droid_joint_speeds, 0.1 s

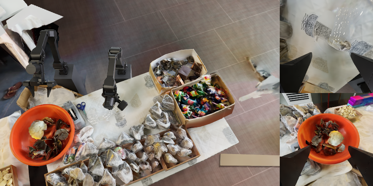R joints -1 70 74 -44 1 0, 354 -237 278, 77 -3 -64, -2 -100 1, 85. L joints -5 105 89 -74 -6 34, 340 216 113, 1 11 -99, -63 -77 -9, 86. Camera 1001 381 1558, -46 0 -89, 0 100 -1

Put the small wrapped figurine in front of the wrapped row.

[0.00, 0.00, 0.00, 0.00, 0.00, 0.00, 0.01, -0.08, 0.65, 0.35, -0.60, -0.08, 0.64, 0.00]
